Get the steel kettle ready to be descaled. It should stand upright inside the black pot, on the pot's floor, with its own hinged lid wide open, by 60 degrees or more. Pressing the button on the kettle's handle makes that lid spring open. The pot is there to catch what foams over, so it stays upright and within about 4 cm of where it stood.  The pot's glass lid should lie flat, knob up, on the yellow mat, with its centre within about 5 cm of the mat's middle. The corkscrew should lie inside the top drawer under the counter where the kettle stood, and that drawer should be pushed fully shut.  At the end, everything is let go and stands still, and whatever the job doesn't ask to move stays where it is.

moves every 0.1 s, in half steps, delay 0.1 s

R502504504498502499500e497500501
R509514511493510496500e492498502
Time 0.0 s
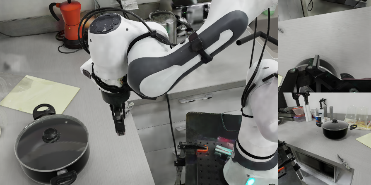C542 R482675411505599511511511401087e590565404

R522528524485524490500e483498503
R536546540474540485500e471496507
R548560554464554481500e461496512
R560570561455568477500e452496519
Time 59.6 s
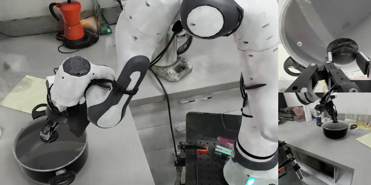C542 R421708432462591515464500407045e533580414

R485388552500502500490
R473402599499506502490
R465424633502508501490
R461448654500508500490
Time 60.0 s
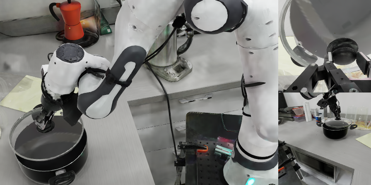C542 R417701443462591516461500408045e533580417

R453466658500508500490
R442476656497508501490
R436480652497506501490
R430478650497506501490
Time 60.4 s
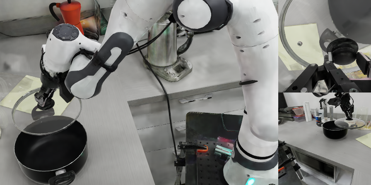C542 R412701467464591520454501411045e529585425

R427476651498506503490
R427478651498506503490
R427482651496506502490
R430502638495504504490
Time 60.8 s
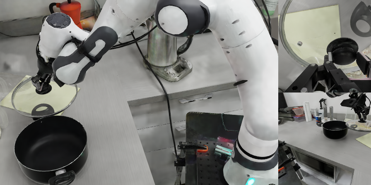C542 R404704493466591523449503414045e522597435

R432520628495502504490e454604556
R436540611495498504490e456614552
R443554601497496505490
R451550585498496503490
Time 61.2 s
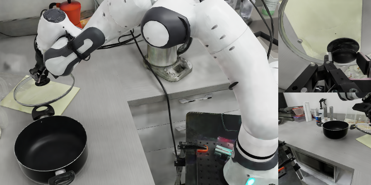C542 R397714508466591523447501415045e516612442

R460542574498496503490
R467510553498496503490
R471476536497496505490
R476452522497496505490
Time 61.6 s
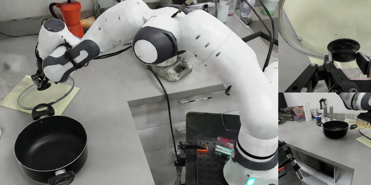C542 R395725514467591523447502415045e512624446

R483442515497496505490
R488442511495496504490
R491446511495496504490
R494454508496496502490
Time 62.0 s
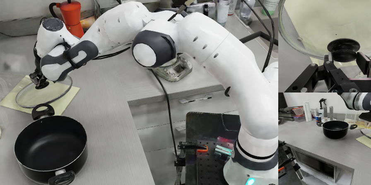C542 R393722515465591523448501415045e512625446

R499468504
R506482499
R506494494
R507500493
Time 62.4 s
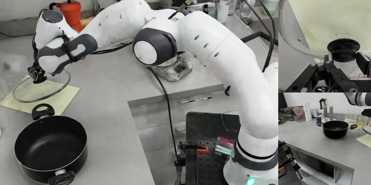C542 R392717517464591521449500414045e513625447

R507504493
R506504494
R507502497
R506500499
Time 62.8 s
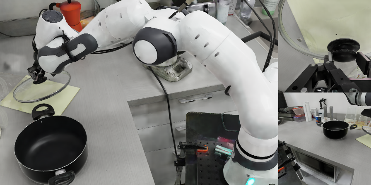C542 R392718516465591521449500414045e513624447

hold
hold
hold
hold
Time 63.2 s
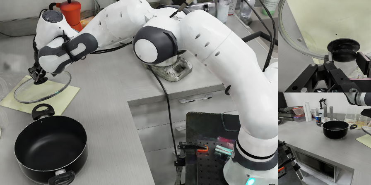C542 R393717515465591520449500414045e513623447

hold
R498502503
R498500503
hold
hold
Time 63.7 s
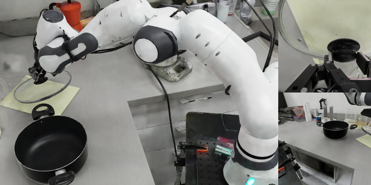C542 R393717516465591521449500414045e513623447

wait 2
R494522501505500511490
R492542502511500519490
R493560500513502523490
R496570499513502523490
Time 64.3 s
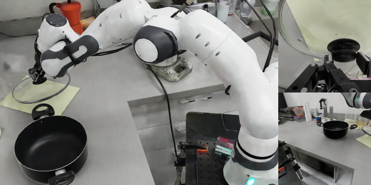C542 R392720516458587524449499414045e513624447

R497562498511502517490
R497550498507502512490
R495536497506502506490
R492528497
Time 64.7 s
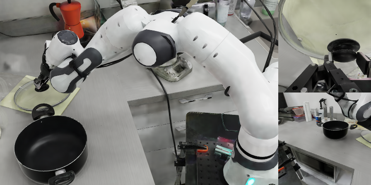C542 R393729516452583527450499414045e512627447

R492526497
R495530497
R496530495
R496528495
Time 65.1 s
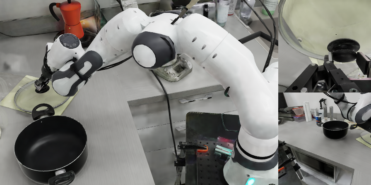C542 R393730516451582528450500413045e512628447

R496524495
R493522496
R493522496500502500521
R493520496500502500521
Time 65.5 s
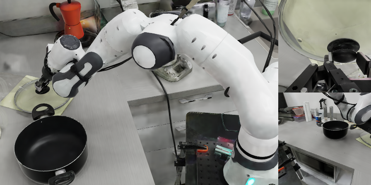C542 R393731515451582528449500414045e512629447

R494516498500502500520
R494510501500500500514
R496508502501500498505
R499506504
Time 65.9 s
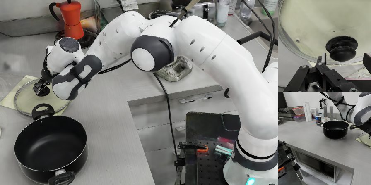C542 R392732515451582529449499414066e511630447

R501506503
R502504501
hold
hold
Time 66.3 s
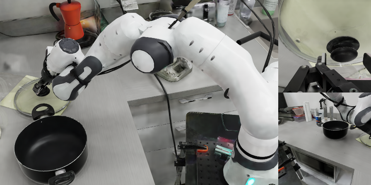C542 R392733515451582529449500414066e511631447

hold
hold
hold
hold
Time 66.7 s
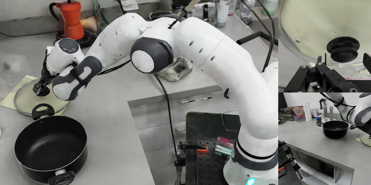C542 R392733515451582529449500414066e511631447

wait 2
R517472492
R534446484
R560416482498498499500
R583394480
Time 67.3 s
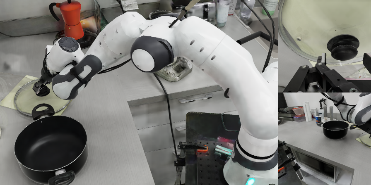C542 R393730515451582529449500414066e513626447

R616380495496492495518
R643374508494488494518
R665374525494482491515
R679378537495478489506
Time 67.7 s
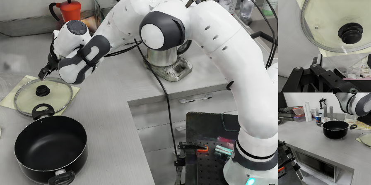C542 R406713521452583528449499414085e523610450

R683380539496474488500
R678382536496472488500
R670384533496472488500
R664386531496472488500e624402476
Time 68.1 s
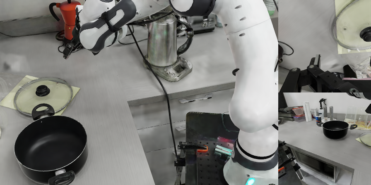C542 R431696534454586522456500410084e542594455

R659386531495472489500e608412463
R654388532496472492500
R655394533497472493500
R658404537498472496500
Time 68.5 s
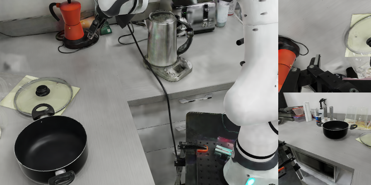C542 R458678547458589515467500406084e558584454

R665424540498472499500
R667436541499472502500
R667454541501472506500
R667468541502472508500
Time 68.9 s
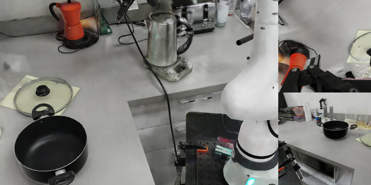C542 R482670556459590510475499403084e568579452

R665482540502472511500
R665492540503472514500e548496500
R662498542504472515500e547504509
R662502545504472515500
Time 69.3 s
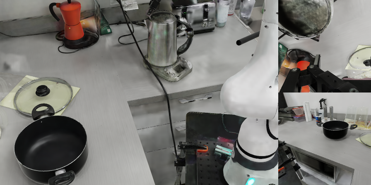C542 R511670564455589504485498401084e577579452

R659502550506472516500
R657506556505472518500
R647508561504474519500
R638510563506476521500
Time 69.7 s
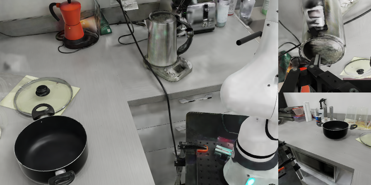C542 R540672570453588499496497400084e585581456

R604506557507478519500
R573504549506482516500e533550548
R531498537506486513500e515536536
R500494526507488512500
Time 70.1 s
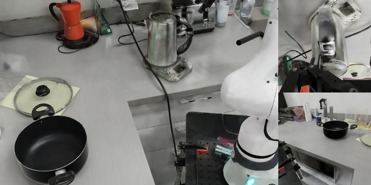C542 R558674575449586496502496400084e591587461

R480490520508490510500
R473490516508492510500
R475490512508494510500
R481490511506494509500
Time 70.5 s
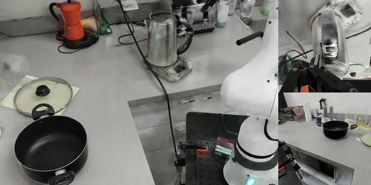C542 R557674576448585495504497400084e592589463

R487494508506496506500
R493498507504496505500
R497500505
hold
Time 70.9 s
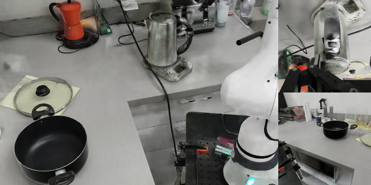C542 R555673578445584496506500400084e591589463

hold
hold
hold
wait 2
R479516498500502486481
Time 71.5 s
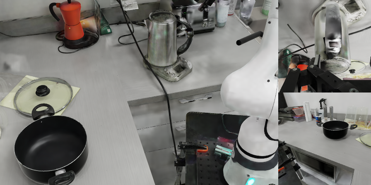C542 R555673578445583496507500400084e591589464

R461534498501502469481
R440556501502504453485
R424572503505506441495
R430580501505506446500
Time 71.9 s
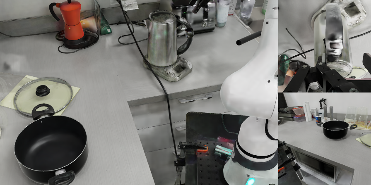C542 R546680578462592496507498400066e584590465

R442582500506506451500
R471582500505506467500
R491582503504506479500
R507570504503506488500
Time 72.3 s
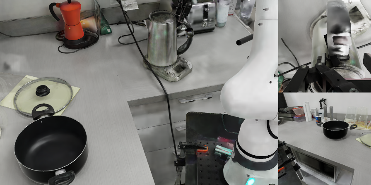C542 R537690578475597496507498400066e577592467

R511560505504506491500
R509548504504506493500
R503538502504506493500
R501526498504504493500
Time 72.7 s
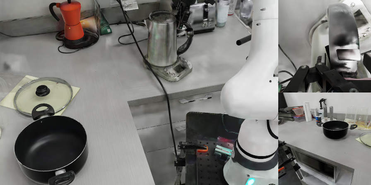C542 R538698578476597496506498400066e576595470

R501516498504504493500
R503508499504504493500
R506504499504504493500
R507504500504504493460
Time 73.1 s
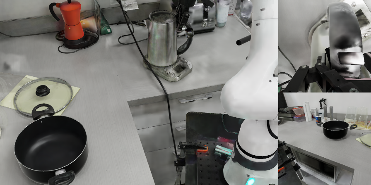C542 R537699578476597496506497400066e576595470

R507504500504504493460
R504504498503504495460
R502502494502502497460
R501498491501502498460
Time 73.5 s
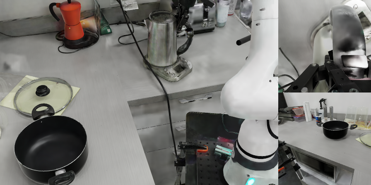C542 R538700579479598498505499400039e576595470

R499498490500500500461
R498498492500500500461
R498498492500498500461
R500498493
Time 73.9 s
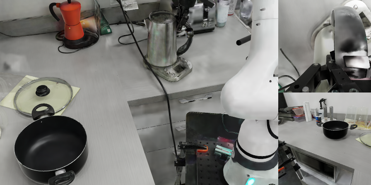C542 R538700579479598499504500400039e576595469

R499498494
R499498494
R499498494
R499498494
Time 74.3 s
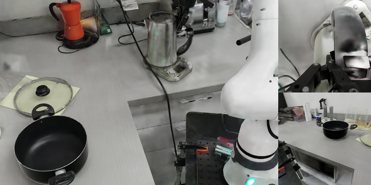C542 R538699579479598500504500400039e576594469

R499498494
R501498496
R501498496
R501498496
R501498496
R501498496
R501500496
R501500496
R501500496
R501500496
R501500496
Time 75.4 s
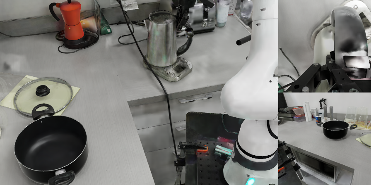C542 R538699578479598499505501400039e576594469

hold
R499480497
R499460497499500502490
R499440497
R499424502499502504490
R497404505
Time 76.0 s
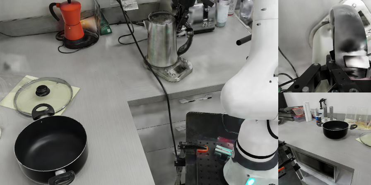C542 R537697576479598496507498400039e576593468

R492388512504506505490
R476370518508506506490
R461358520511508505490
R431360510510510507490
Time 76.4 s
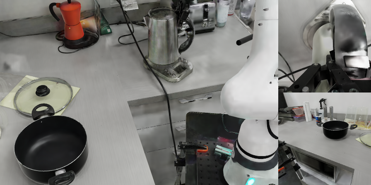C542 R536687572480598493510495401039e576589464

R408364501510512507490
R384380490510512507490
R368392482510514507490
R362404473510514507490
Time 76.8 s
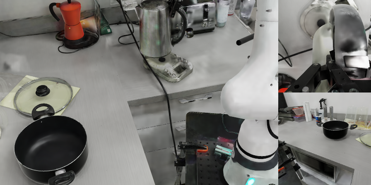C542 R523675566480598493511495401039e573584459

R361410468510514507490
R369414459510514507490
R374416455510514507490
R379420444510514507490e465464436
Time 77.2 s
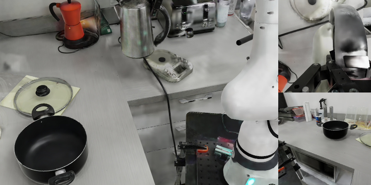C542 R503669554481598492511494401039e568580453

R378422434512516508490e469462431
R380426421513516509490
R381428412514516512490
R384430407513516513490
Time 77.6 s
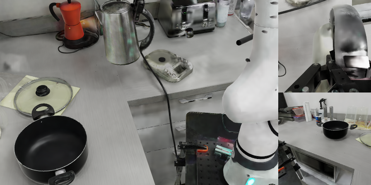C542 R486665535484598492512494401039e563575443

R386434403512516515490
R388434402512516515490
R385436402513518516490
R386436401513518516490
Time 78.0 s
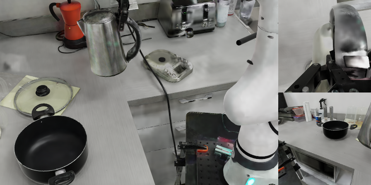C542 R474664516485598492512494401039e562571434

R383434398512516518490
R385434395511516519490
R386434393511516519490
R390436394510516521490
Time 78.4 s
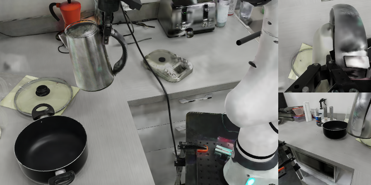C542 R462665494486599493511495401039e561569425

R395436394510516521490
R396438396510516521490
R399438395509516523490
R400438393507516522490
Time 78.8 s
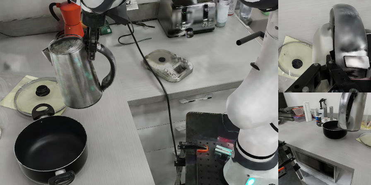C542 R453666473486599494511496401039e561567418

R402438390507516522490
R402438387506516523490
R401438384506514523490
R403438386506514523490
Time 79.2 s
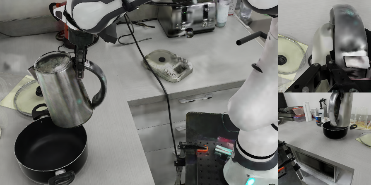C542 R447668451487599495511496401039e561566412

R402438387506514523490
R407436412506514523490
R412434434507514526490
R421430474505514525490
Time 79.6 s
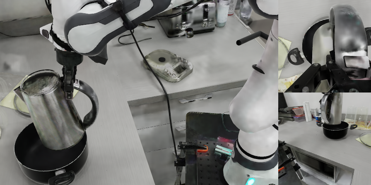C542 R442669431487599495510497401039e561566409

R426428504505514525490
R431424521505514525490
R430424526505512525490
R430422526505512525490
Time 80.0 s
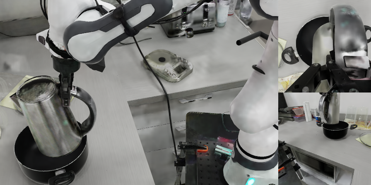C542 R442670429487599496510497401039e561566408

R431424524505512525490
R438428521503510521490
R453442512502506516490
R471464505500504507490
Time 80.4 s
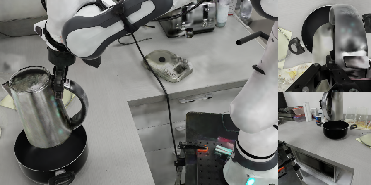C542 R435662432478597499505500400039e562566407

R486488496
R497506493
R503512495
R503514499
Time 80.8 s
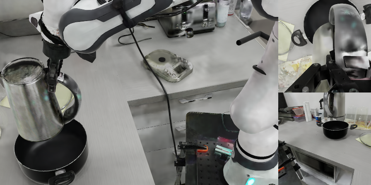C542 R433659432475597499504500400039e562566407

R503512502
R503510502
R502506501
hold
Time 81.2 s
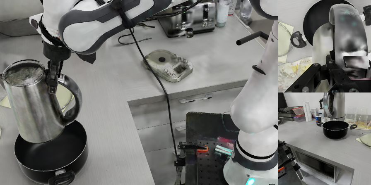C542 R433661432477597499504500400039e561566408

hold
R501496498
R501496498
R501496498
R501496498
R501496498
R500496500
R500496500
R493522500
R486550500501500503490
R486582500
R484608499
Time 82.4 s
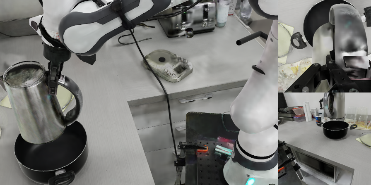C542 R433663432477597500504501400039e559567410

R486624496
R490630493
R491622492
R491612492
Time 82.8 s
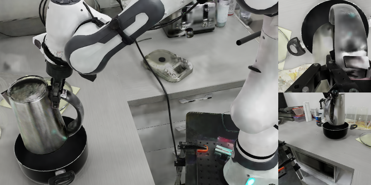C542 R432680433478597500504501400039e554569417

R491596492
R491582492
R492574490
R493568488
